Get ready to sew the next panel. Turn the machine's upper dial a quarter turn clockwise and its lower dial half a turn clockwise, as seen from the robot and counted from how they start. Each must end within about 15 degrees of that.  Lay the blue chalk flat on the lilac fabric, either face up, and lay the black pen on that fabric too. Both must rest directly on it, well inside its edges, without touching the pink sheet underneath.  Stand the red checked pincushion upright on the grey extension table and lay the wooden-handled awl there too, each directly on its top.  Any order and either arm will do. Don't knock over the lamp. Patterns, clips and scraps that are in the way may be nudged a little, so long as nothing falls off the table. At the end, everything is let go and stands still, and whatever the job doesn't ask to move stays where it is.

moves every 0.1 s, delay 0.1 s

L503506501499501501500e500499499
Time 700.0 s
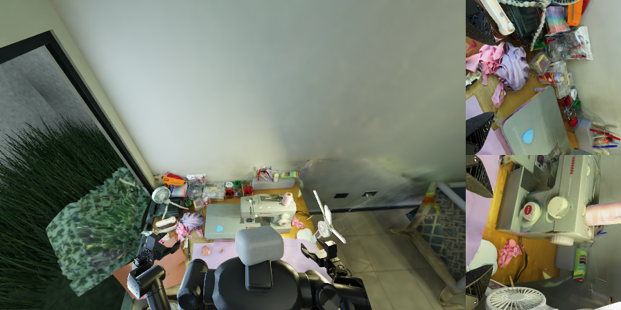C547 R605776335484559579597496523092e591734204 L408776344533558575591502459093e437758233

L511523502497505502500e499496495
L525546502495510504500e499492489
L540566497494515504500e499489485
L555576488493518502500e500487482
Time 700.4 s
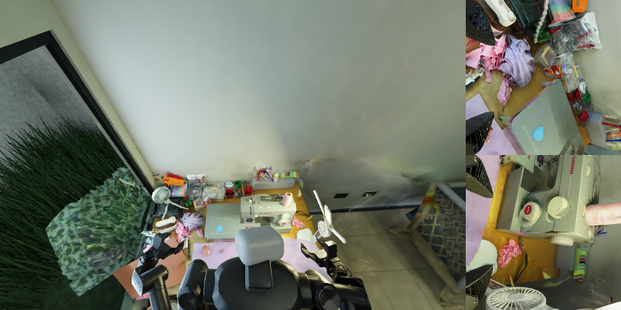C547 R605776335484559579597496523092e591734204 L414787345536562570587505450093e437756231

L564578477493518501500e500486482
L568569470494517500500e500486483
L561554468495514498500e500488486
L541534476496510498500e499492492
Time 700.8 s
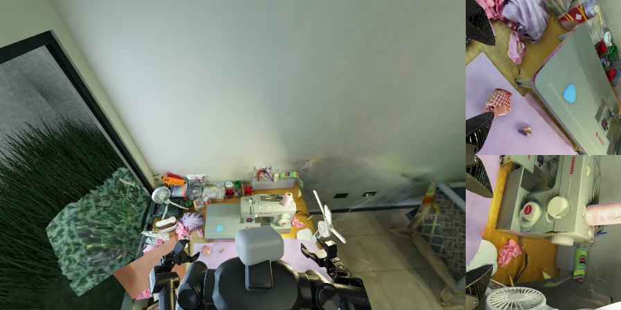C547 R605776335484559579597496523092e591734204 L438814337549567555572504431093e437751225

L518515488498504499500e499497497
L504504497
L500501498
hold
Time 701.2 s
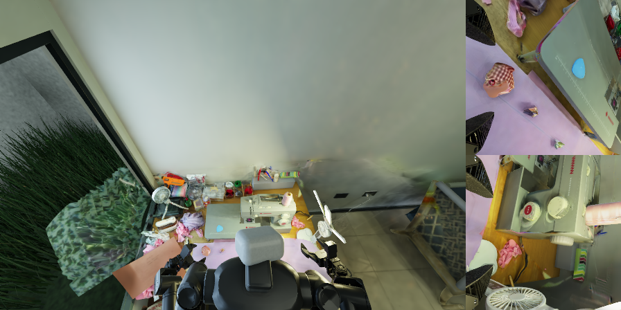C547 R605776335484559579597496523092e591734204 L445820333553568551568501427093e437750223

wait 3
L503506502500500500491
L506511504500500500491
L507513505500500500493e484497505
L506510504e479494503
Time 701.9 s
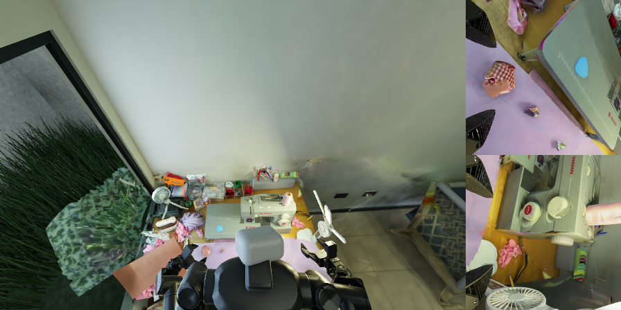C547 R605776335484559579597496523092e591734204 L446823334553567552569501427086e437750223

L505512500
L505514501
L504514504
L503509503e487498506
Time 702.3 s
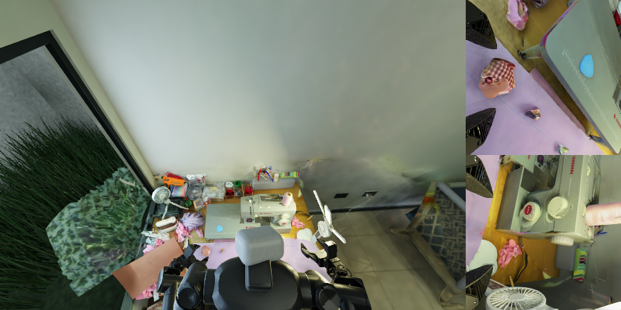C547 R605776335484559579597496523092e591734204 L448828335553568551569501427084e432749225

L502507503e485496505
L502509500
L502507500
L501503501
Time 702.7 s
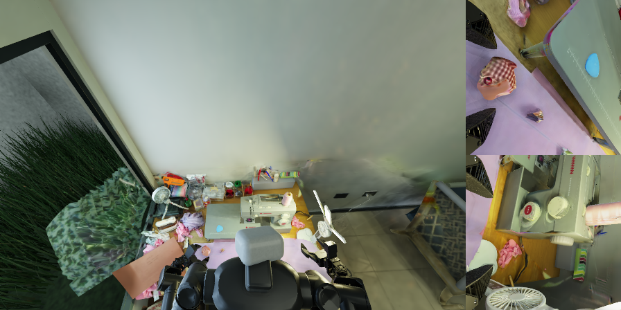C547 R605776335484559579597496523092e591734204 L449831335553568551569501427084e429749227

L500501502500501500460
L500501501500501500460e494499502
L500500501500501500460
L500500500500500500467
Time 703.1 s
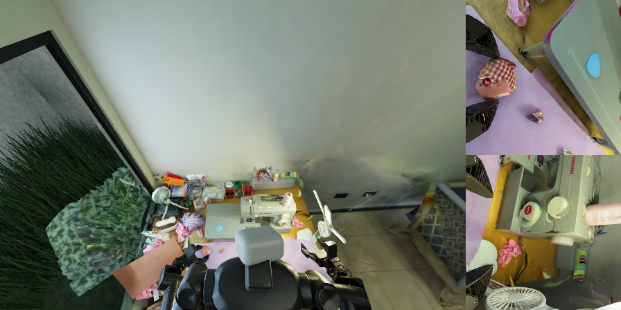C547 R605776335484559579597496523092e591734204 L449831336554567551568501427055e429749227

L500500499500500500480
L500500499500500500480
L500500500500500500480
L500494500
L500488500
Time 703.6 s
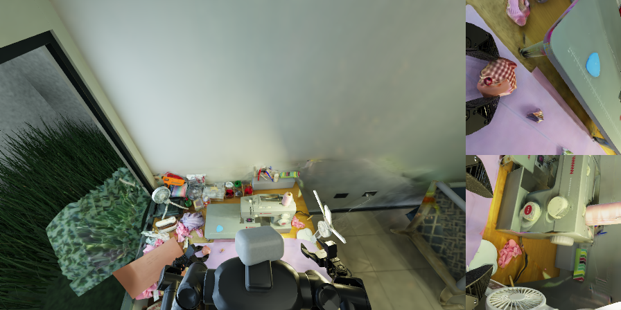C547 R605776335484559579597496523092e591734204 L449831336554567551568501427049e428748227

L500467501
L500450501
L500441502
L500442501e492482489
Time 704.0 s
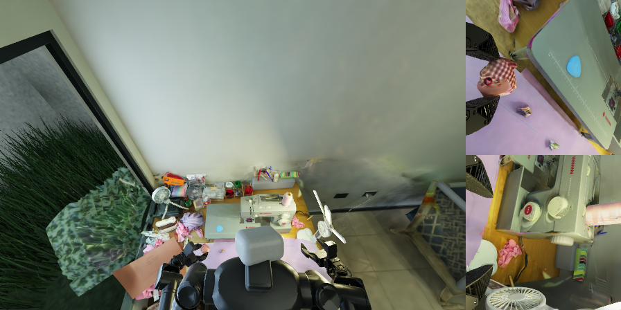C547 R605776335484559579597496523092e591734204 L449818335554568550568500427049e427745224

L500464501e493488494
L500487501
hold
hold
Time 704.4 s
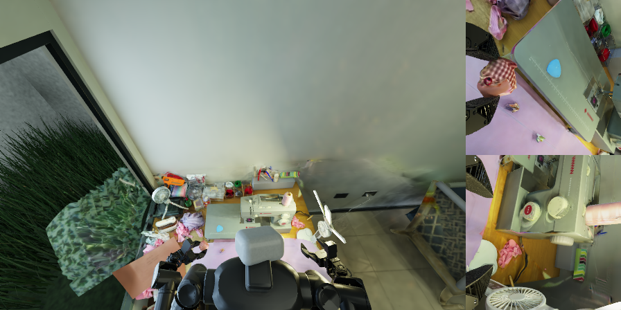C547 R605776335484559579597496523092e591734204 L449806336553568551568501427049e425741222

hold
L503499504e498502503
L511498515501499497490e496509510
L523497531504499494490e494517520
L534496543505499491490e492524531
L542496551504499490490e490528541
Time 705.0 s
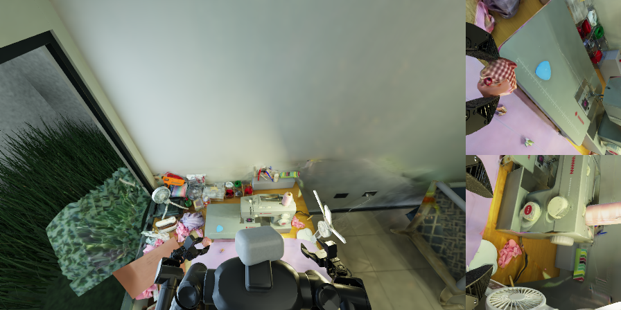C547 R605776335484559579597496523092e591734204 L455805344556563553570499428049e424745227

L547495555503499491490e489528550
L551494555502501493490e488525557
L551496551501502496490e488521561
L547497546500503499490e488515563
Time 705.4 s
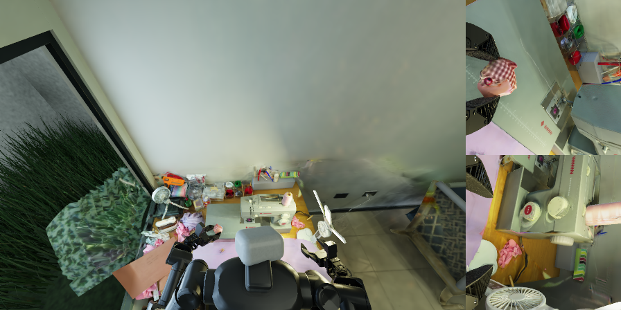C547 R605776335484559579597496523092e591734204 L473804364562555556570493429048e420755246

L541501539498503502490e488508563
L531503534498503506490e488501560
L521506527498503509490e489496554
L511507522498502510490e491493546
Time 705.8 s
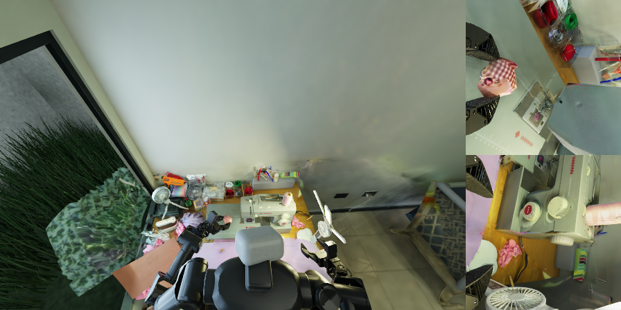C547 R605776335484559579597496523092e591734204 L487806379561559553569494428048e415758269

L503507518499501509490e492491537
L499505514499501507490e494491527
L497503508499501505490e496494516
L499500504e499498507
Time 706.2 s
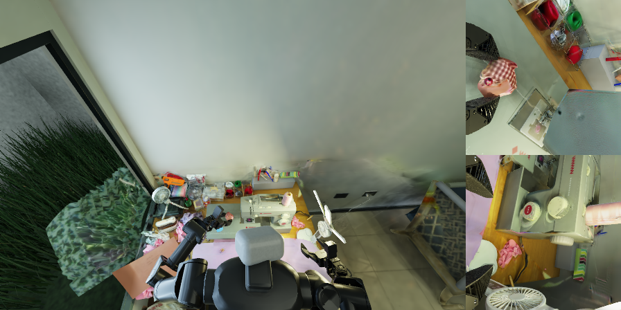C547 R605776335484559579597496523092e591734204 L488808385555567550568499427048e413755283

hold
hold
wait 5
L500503501
L500506500
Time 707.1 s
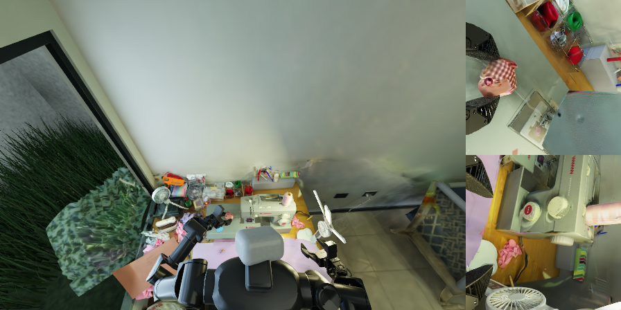C547 R605776335484559579597496523092e591734204 L488808385554568550568500427048e412755284

L500506500
L500505499
L500503499500500500532
L500502499500500500532
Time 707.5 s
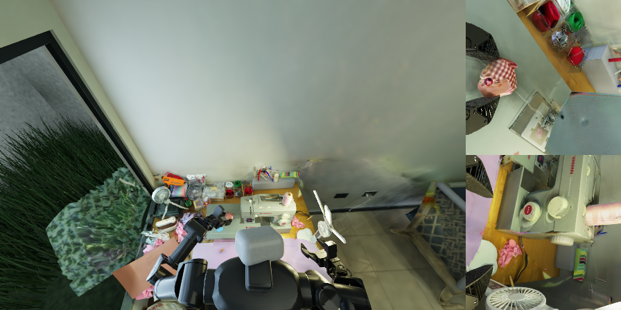C547 R605776335484559579597496523092e591734204 L488810386554568550568501427050e413755284

L500502499500500500527
L500501499500500500512
hold
hold
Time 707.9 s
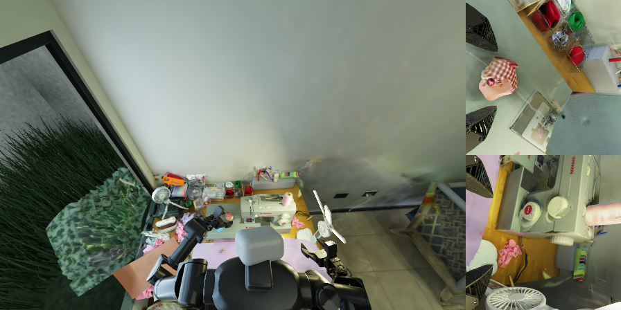C547 R605776335484559579597496523092e591734204 L488810386554568551568501427079e412755284

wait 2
L495491495
L489481490
L485475489
L484475489
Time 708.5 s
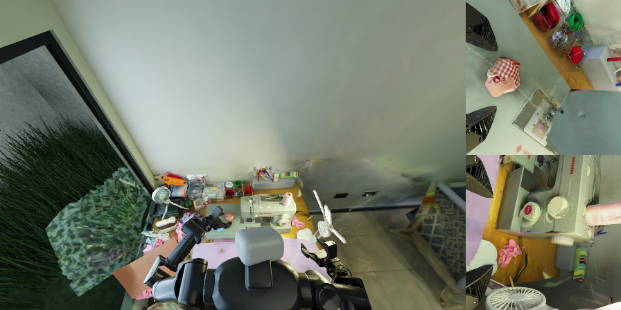C547 R605776335484559579597496523092e591734204 L486806383554568550568500427079e411754282

L486478488497495504489
L487481488493490507489
L498483495497494504491
L502488504
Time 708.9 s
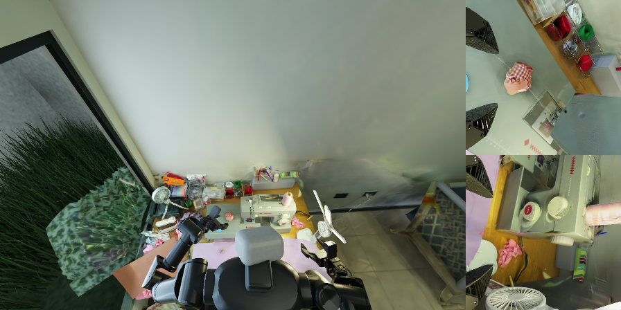C547 R605776335484559579597496523092e591734204 L480799377545574549574500432071e410753281

L501497502
hold
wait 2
L498502497e498500494
L491509489500499499500e494497481
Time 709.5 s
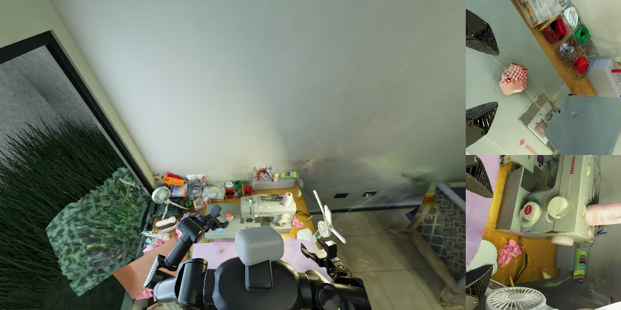C547 R605776335484559579597496523092e591734204 L481798378545574550574501433069e411754281

L483516479e489493466
L478520471e486488460
L481517471e487486464
L486512478499501501500e491489475
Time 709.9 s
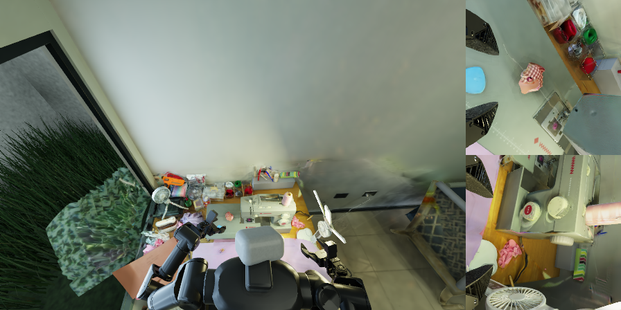C547 R605776335484559579597496523092e591734204 L475803370545573551575500433069e408752271

L493506489e496494489
L497502497
hold
hold
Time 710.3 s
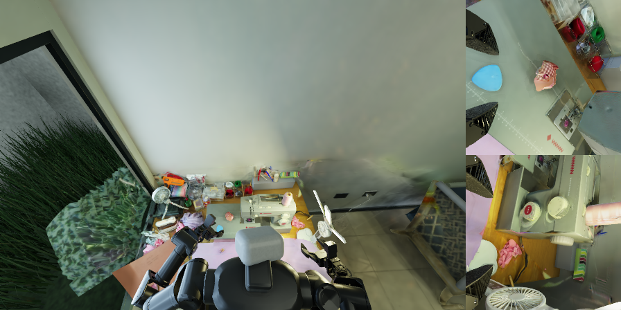C547 R605776335484559579597496523092e591734204 L472805367545574551574501433069e406749265

hold
L500502500500500500492
L500503500500500500492
L499505499500500501493
L499505499
L499505500
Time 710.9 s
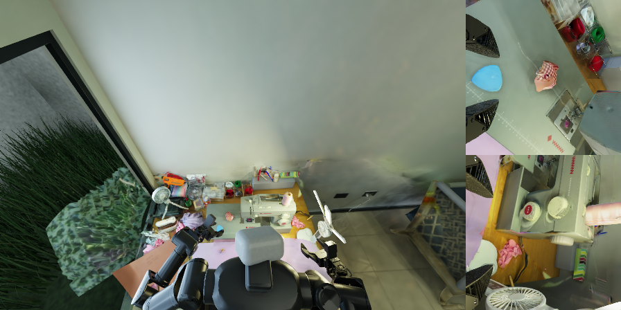C547 R605776335484559579597496523092e591734204 L473806367545573551574501433061e406749265

L499504500
L499504500
L499504500
L499505500
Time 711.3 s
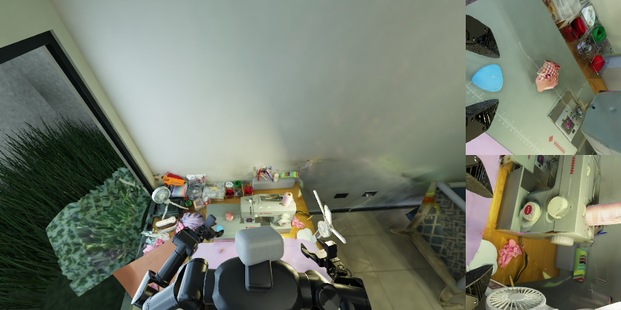C547 R605776335484559579597496523092e591734204 L473807367545573551574501433061e406749265

L499506500
L499506500
L499505499
L499505499
